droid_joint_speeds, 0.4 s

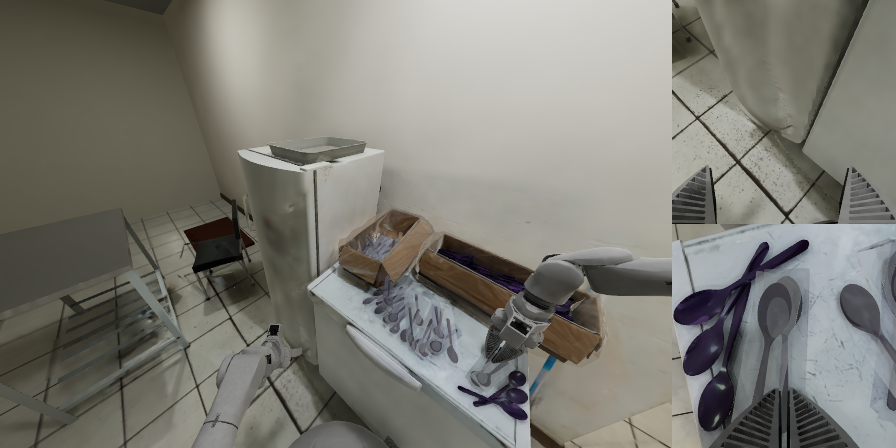R joints 74 -85 -162 -91 -11 29 52, 340 -463 17, -9 10 -99, 82 58 -2, 6. L joints 68 -1 0 -103 1 55 0, 445 224 -177, 50 0 -87, 0 -100 0, 119. Base. Camera 58 25 663, 85 -1 -52, 0 -100 1

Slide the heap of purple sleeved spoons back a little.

[0.01, 0.00, -0.01, -0.09, 0.01, -0.08, 0.02, 0.98, 0.00, 0.00, 0.00, 0.00, 0.00, 0.00, 0.00, 0.01, 0.000, 0.000, 0.000]
